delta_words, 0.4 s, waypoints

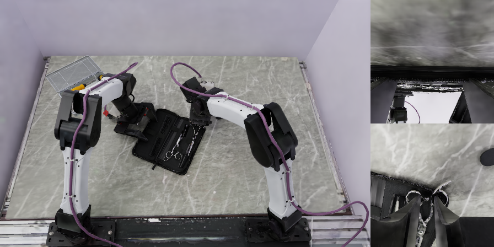R 83 932 562, 3 89 45, 99 2 -11, 18. L -103 946 535, 35 93 -14, 35 1 94, 88. Camera 960, 3 86 51, 100 -4 0

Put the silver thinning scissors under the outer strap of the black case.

R left 12 up 6 near 28 tipnear 1 cw 1 tipright 1 close 18 L left 12 down 26 near 10 tipnear 3 tipleft 4 open 1
